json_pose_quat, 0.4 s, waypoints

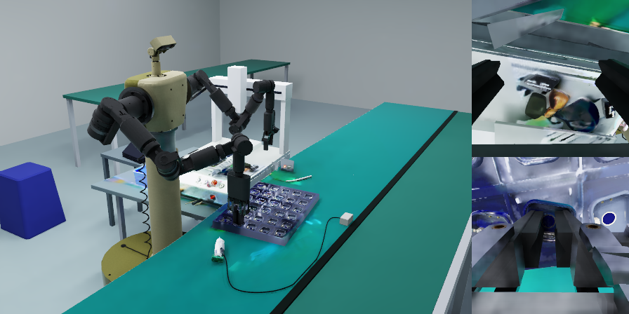R 477 -247 31, 0 0 -100, 97 -26 0, 10. L 406 427 118, -1 0 -100, 1 -100 0, 78. Camera 984 -1679 859, -32 88 -34, 94 34 0
{"right": {"position": [0.477, -0.247, 0.031], "rotation": [0.000, 0.794, 0.607, -0.001], "gripper": 0.010}, "left": {"position": [0.406, 0.427, 0.118], "rotation": [0.002, -1.000, -0.003, 0.006], "gripper": 0.078}}

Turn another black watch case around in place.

{"right": {"position": [0.477, -0.248, 0.049], "rotation": [0.000, 0.796, 0.605, -0.004], "gripper": 0.023}}
